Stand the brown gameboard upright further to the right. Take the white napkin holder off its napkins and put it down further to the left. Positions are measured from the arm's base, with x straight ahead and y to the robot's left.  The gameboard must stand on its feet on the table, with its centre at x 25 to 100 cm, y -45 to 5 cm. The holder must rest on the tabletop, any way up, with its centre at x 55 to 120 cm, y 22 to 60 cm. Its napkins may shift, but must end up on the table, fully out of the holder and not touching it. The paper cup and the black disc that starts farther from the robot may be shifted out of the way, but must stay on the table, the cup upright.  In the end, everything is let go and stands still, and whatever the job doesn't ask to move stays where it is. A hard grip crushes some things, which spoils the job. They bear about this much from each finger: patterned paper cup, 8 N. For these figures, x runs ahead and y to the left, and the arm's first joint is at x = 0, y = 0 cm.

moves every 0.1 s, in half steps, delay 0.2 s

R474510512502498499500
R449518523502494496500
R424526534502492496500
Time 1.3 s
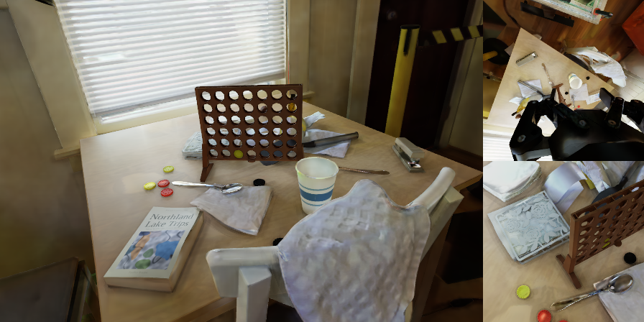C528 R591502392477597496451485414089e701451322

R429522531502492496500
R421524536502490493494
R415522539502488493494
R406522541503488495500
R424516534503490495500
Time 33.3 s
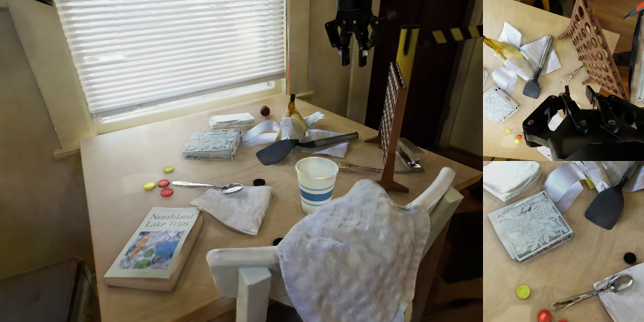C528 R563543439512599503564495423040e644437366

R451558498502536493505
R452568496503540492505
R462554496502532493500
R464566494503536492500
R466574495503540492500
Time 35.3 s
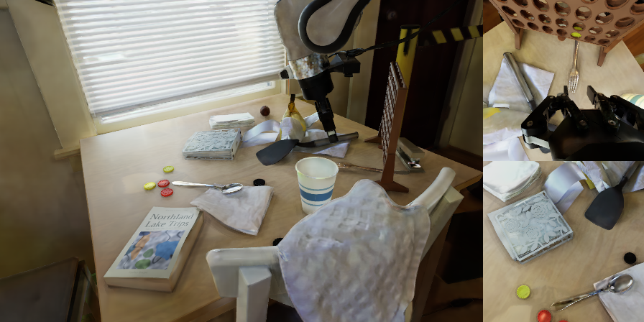C528 R554588435533594494485499401045e616456385

R491530492501516504500
R491530492501516504500
R491528492500516506500
R491528492500514506500
R489524493501512507500
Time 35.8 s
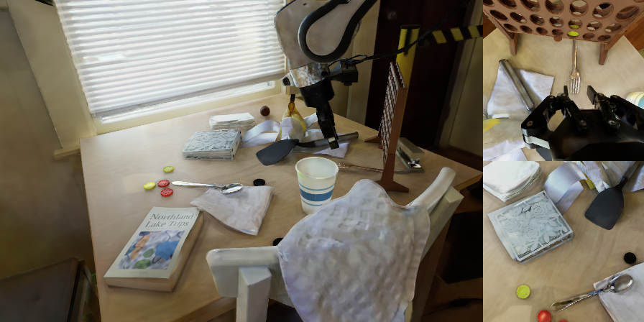C528 R556592435534594493477501403045e614458386

R488518495501510507500
R486512493499508508500
R486510493498506507500
R486508493498506507500
R488508492498506507500
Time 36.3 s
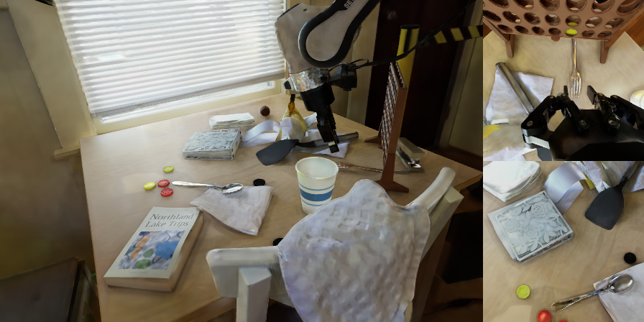C528 R556594435534594492473502404045e613459387

R489508493500504506500
R493506495
R499504496
R502502496
R503500497
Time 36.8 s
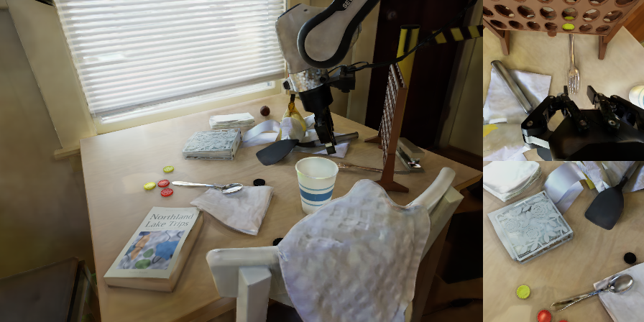C528 R554595434531595491471500404045e613460387

R504500499
R506498498
R506498498
R503498497
R502496499
R502496499
R502496499
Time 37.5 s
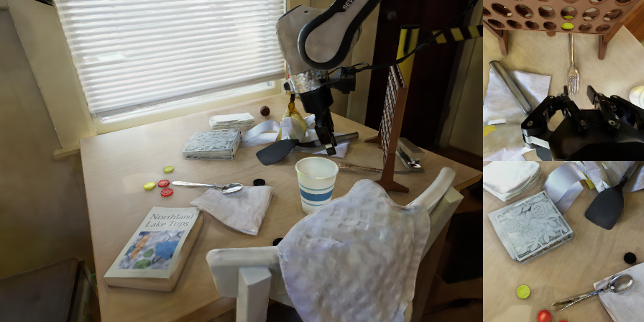C528 R554596434531595491470500404045e613460387

R514518498500496500500
R526542499500494500500
R530554498500494500500
R528558499500494500500
R520552502499494498500
R514542504499494498500
R506528508500494500460
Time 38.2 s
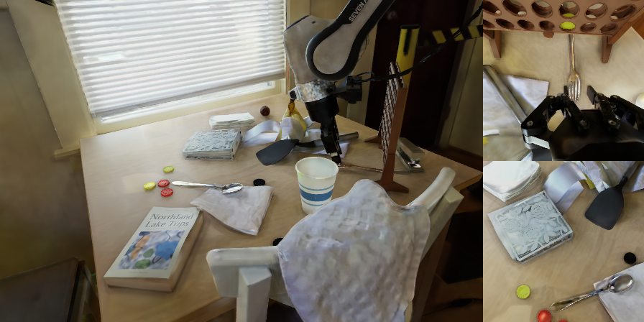C528 R558602433531595491470500405045e612460388

R503518510500492500460
R501510510502492499460
R501508510502494499468
R501506510502494499474
R501506510502494499474
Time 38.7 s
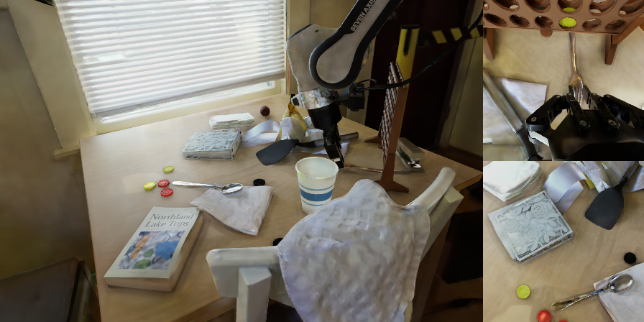C528 R559606432531595490470500405026e612462389

R501506510499494498474
R499506508
R500506506
R500506506
R500506506
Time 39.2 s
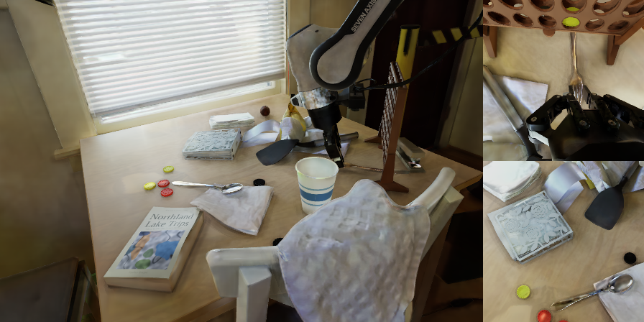C528 R559606433531595492473500404026e611462389

R485506505
R469506503
R449506502499498498490
R432506498
R432506495
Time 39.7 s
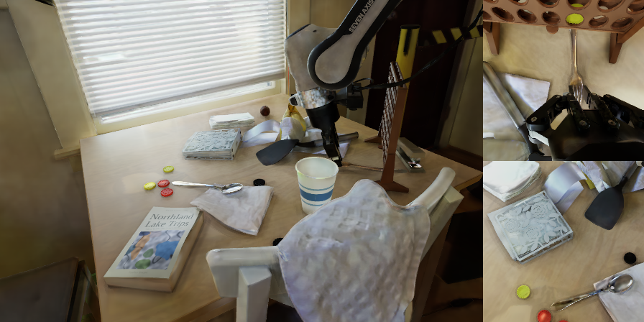C528 R558606434531595492474501404026e611463389

R437506491
R454506489499500498519
R500500500500500500519
R500500500500500500519
R506496498500500500512
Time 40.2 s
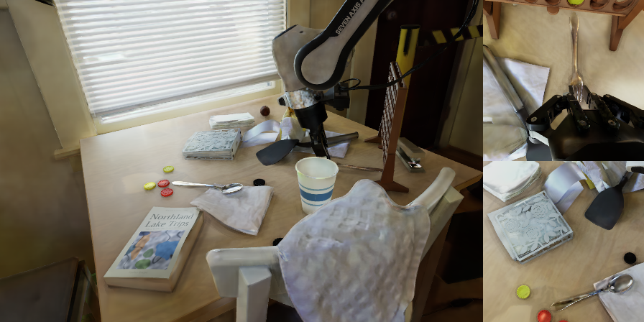C528 R551606436531595493476501403029e608466390

R502490499
R497486497
R496486495
R496486495
R496486495501500502460
R496486495501500502460
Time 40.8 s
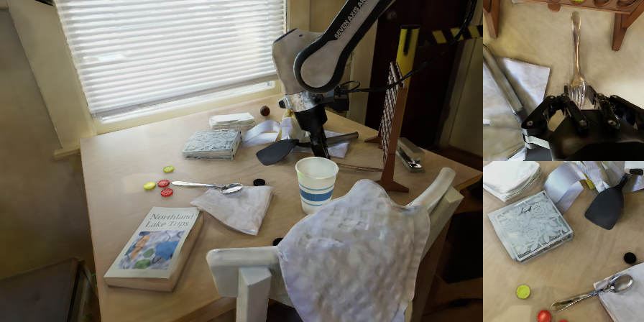C528 R552608436531595493476500403044e608467391

R499488496501500502460
R500490494500500500468
R503494495500502500474
R506498495499502498474
R508500494499502498474
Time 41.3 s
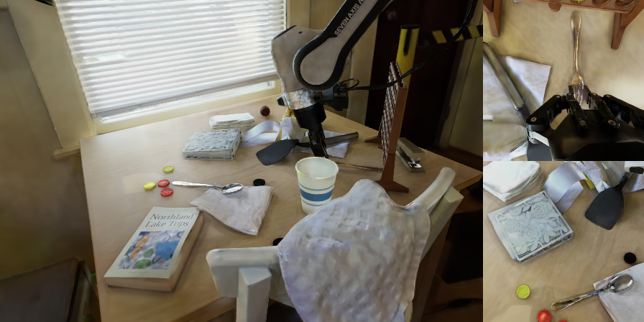C528 R550606436530595493476501403027e608467390

R508500494
R506500495
R503498497
hold
R500490500
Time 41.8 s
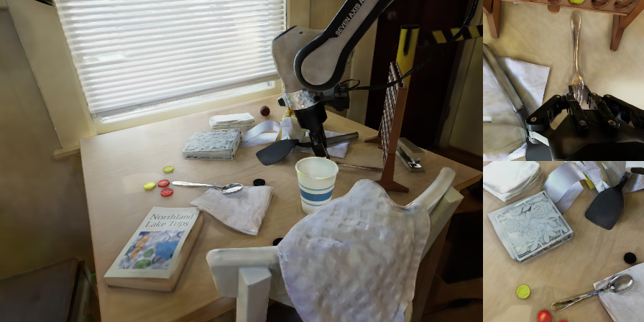C528 R551606436531595493476501403027e608466390

R500482500
R495484494
R491488489499506498490
R487494485499506498490
R490498488499506498490
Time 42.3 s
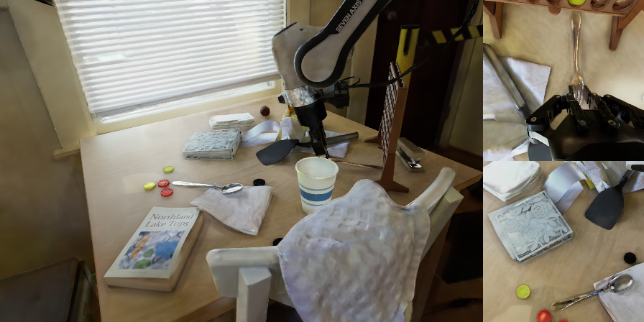C528 R550604436530595493476501403027e608466390

R488500489
R485502489
R484504490
R485504492
R488504495
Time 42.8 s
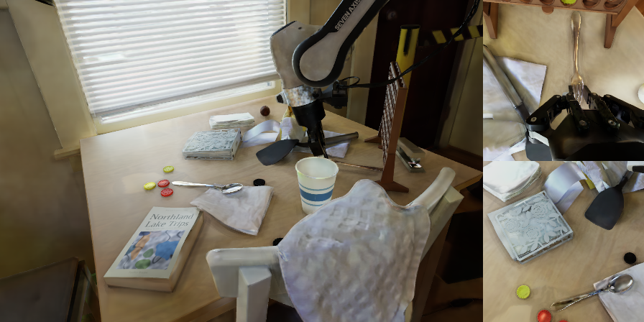C528 R549604434530595493474501403027e608465389

R489504499
R490504501
R491504502
R491506502
R493508501
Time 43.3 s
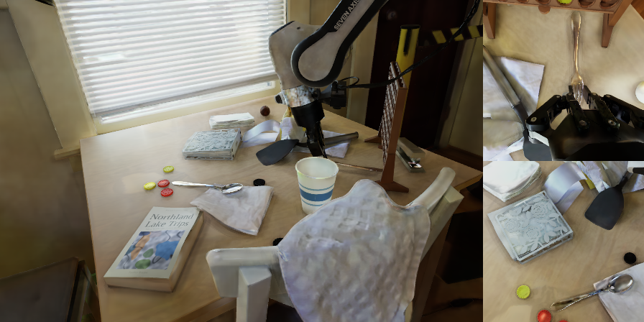C528 R548604433530595493473501404027e608465388

R494508500
R496506498
hold
hold
hold
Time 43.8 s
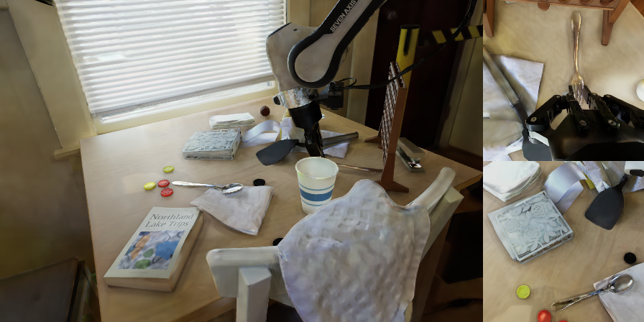C528 R547605433531595492473501404027e607467389

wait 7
R504504502
R507512502
R507512502500500500516
R507512502500500500516
R506512500500500500516
R506510500500500500509
